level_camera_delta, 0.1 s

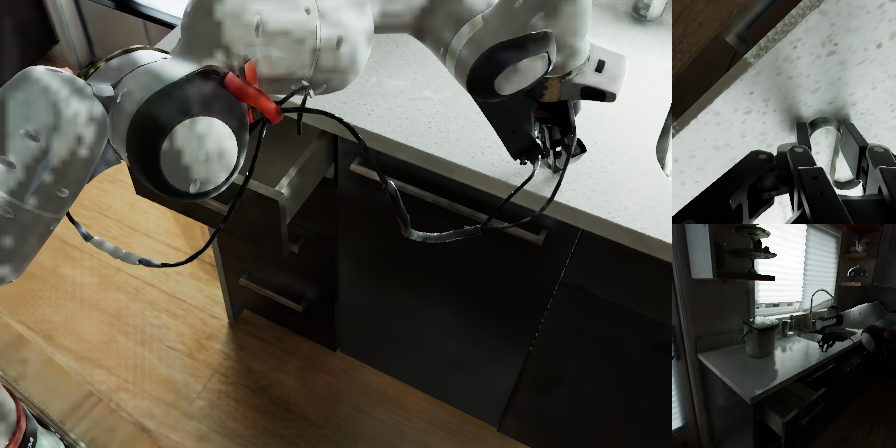R 325 769 746, 25 96 8, -31 0 95, 24. Camera 783, 0 78 63, 100 0 0

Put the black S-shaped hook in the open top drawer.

R505508504501499499476
